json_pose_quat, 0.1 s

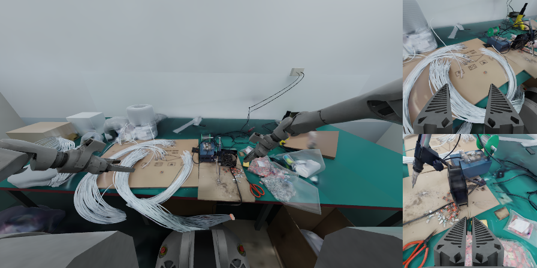R 463 -295 69, 27 40 -88, 89 -46 6, 14. L 333 419 144, 61 -36 -71, -50 -87 0, 119. Base. Camera -129 24 586, 88 -2 -47, -2 -100 1
{"right": {"position": [0.463, -0.295, 0.069], "rotation": [0.100, -0.824, -0.510, -0.226], "gripper": 0.014}, "left": {"position": [0.333, 0.419, 0.144], "rotation": [0.101, 0.893, -0.238, 0.370], "gripper": 0.119}, "base": [0.000, 0.000, 0.000]}

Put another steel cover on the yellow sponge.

{"right": {"position": [0.444, -0.282, 0.072], "rotation": [0.096, -0.791, -0.569, -0.204], "gripper": 0.016}, "base": [0.000, 0.000, 0.001]}
